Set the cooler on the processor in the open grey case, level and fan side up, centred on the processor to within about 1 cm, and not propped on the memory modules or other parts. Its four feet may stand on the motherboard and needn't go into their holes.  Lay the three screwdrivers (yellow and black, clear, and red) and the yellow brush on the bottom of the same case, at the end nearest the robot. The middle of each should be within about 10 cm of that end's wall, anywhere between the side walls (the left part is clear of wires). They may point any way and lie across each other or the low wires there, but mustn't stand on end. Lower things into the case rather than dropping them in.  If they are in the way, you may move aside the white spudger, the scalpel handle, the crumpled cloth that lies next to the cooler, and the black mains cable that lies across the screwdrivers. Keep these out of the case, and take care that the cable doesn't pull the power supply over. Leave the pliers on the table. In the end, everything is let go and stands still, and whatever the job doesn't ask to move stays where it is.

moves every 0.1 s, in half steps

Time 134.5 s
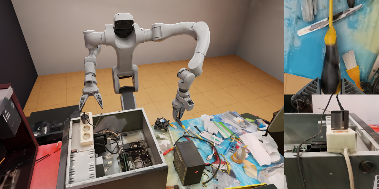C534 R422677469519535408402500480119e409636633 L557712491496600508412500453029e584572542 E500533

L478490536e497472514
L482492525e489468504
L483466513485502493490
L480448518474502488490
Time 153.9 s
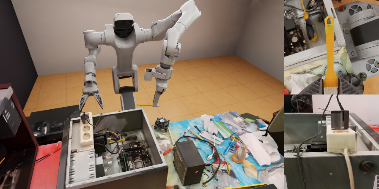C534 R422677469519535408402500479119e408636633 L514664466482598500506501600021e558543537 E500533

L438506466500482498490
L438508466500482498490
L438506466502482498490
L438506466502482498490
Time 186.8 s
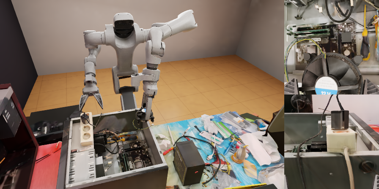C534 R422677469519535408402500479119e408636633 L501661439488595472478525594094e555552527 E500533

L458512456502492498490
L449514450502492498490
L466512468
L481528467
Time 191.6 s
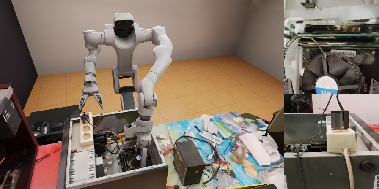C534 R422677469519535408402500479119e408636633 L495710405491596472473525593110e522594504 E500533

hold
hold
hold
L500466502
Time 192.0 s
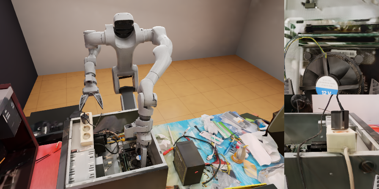C534 R422677469519535408402500479119e408636633 L495710405491596472473524593110e523593504 E500533

L499432506
L499408506500500502500
L500404508501500504500
L504396521505496507479
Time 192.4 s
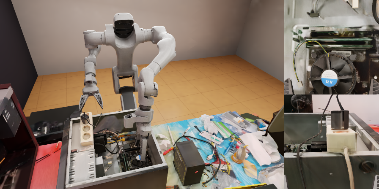C534 R422677469519535408402500479119e408636633 L495694408489596474473522594104e529583506 E500533

L505390532506494510479
L508386539508492512470e558438523
L510386539507492514483e556444526
L543410540508488512476
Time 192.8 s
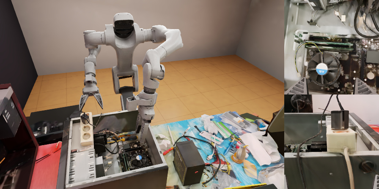C534 R422677469519535408402500479119e408636633 L496674417482596479466514593064e540571510 E500533

L566426543508484510486
L577456533505484507485
L575478522503484505493
L574492518503486503500
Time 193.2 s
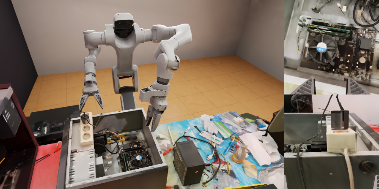C534 R422677469519535408402500479119e408636633 L510667423480596481457509590045e552566516 E500533

L547496510502492502500
L544498514502492502492e539506517
L557498519502488502492
L575502522503484503500
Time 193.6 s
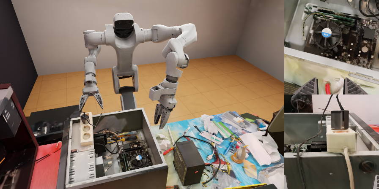C534 R422677469519535408402500479119e408636633 L521666426480596481450507586037e559567520 E500533

L548502513502490502500
L545506512502490502489
L556512516503488505489
L570516519503484505495
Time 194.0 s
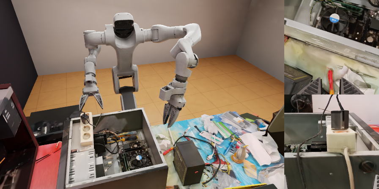C534 R422677469519535408402500479119e408636633 L532668429480596480443505582025e566568523 E500533

L550540515503488503500
L533564509502494500500
L521574509502496502500
L503576505
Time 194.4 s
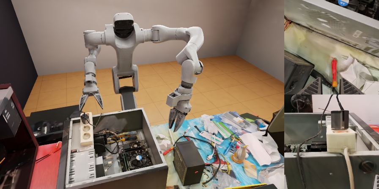C534 R422677469519535408402500479119e408636633 L539679430481596480439504579025e570573525 E500533

L490576498
L482572496
L484548497
L486538499
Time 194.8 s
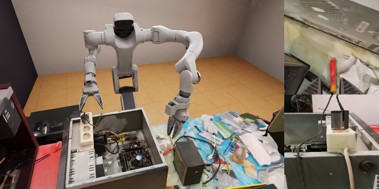C534 R422677469519535408402500479119e408636633 L537691430480596480439504579025e570580522 E500533

L487534495
L489536496
L489528496
L490522498
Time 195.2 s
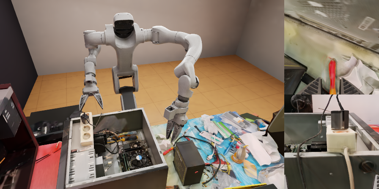C534 R422677469519535408402500479119e408636633 L537697429480596480439504579025e570583521 E500533

L491518496e499522494
L491514496e499520496
L497518503
L500514500
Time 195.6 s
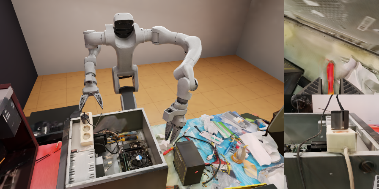C534 R422677469519535408402500479119e408636633 L535700429479596481439503579025e570586521 E500533

L499512496
L497512495
L497508495
L497502495
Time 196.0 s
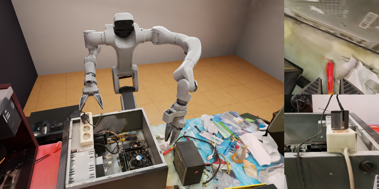C534 R422677469519535408402500479119e408636633 L535702429480596481439503579025e569587520 E500533

L497498495
L497498495
L497498495
L497498495
L497498495
L498500498
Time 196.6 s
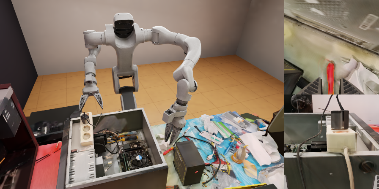C534 R422677469519535408402500479119e408636633 L535702429480596480439503579025e569587520 E500533

hold
hold
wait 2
L493530494502498498500
L488558489
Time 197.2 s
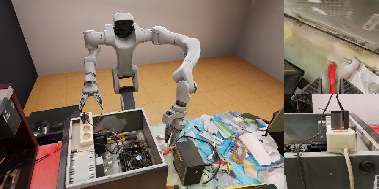C534 R422677469519535408402500479119e408636633 L534705428480596480439503579025e568588519 E500533

L480574489502496498500
L487548495
L488534499
L493532494
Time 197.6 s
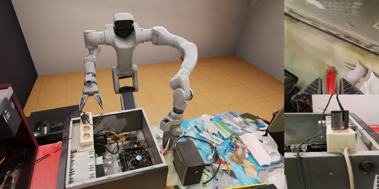C534 R422677469519535408402500479119e408636633 L532714426481596481437503578025e564594515 E500533

L491538494
L493540494
L497526497
L500510500
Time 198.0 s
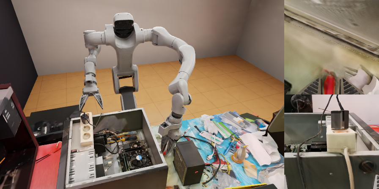C534 R422677469519535408402500479119e408636633 L530719425481596481437503578025e562597514 E500533

L502502498500500500474
L502502498500500500474
L502502500500500500485
L502502500500500498485
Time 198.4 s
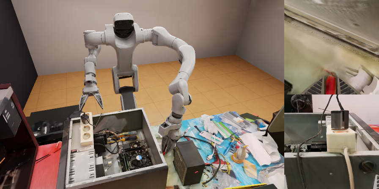C534 R422677469519535408402500479119e408636633 L531719425481596481437503578015e562597514 E500533

L502502500500500498485
L493490494490498506490e536512522
L488480487481496514490e564518543
L491480494479498520490
